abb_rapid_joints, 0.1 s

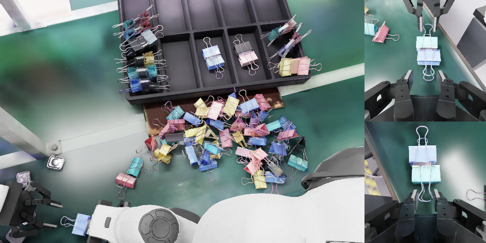R joints 62 30 4 -133 6 189 -49, 261 253 51, 17 42 -89, 89 -45 -3, 25. L joints -68 -69 103 -139 43 107 61, 331 386 79, -28 -57 -77, -91 42 2, 40. Camera 158 89 936, 36 -10 -93, -27 -96 0
T_ROB_R: MoveAbsJ [61.9,30.0,4.0,-132.6,6.0,189.3,-49.5], vmax, fine, tool0;
T_ROB_R: g_MoveTo 24.6;
T_ROB_L: MoveAbsJ [-67.8,-68.7,103.3,-139.1,43.4,106.9,61.1], vmax, fine, tool0;
T_ROB_L: g_MoveTo 39.8;

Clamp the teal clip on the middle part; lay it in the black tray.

T_ROB_R: MoveAbsJ [62.7,23.9,3.2,-134.4,6.2,184.7,-49.3], vmax, fine, tool0;
T_ROB_R: g_MoveTo 0.0;
T_ROB_L: MoveAbsJ [-65.7,-67.0,95.9,-135.4,37.7,99.4,62.2], vmax, fine, tool0;
T_ROB_L: g_MoveTo 39.7;
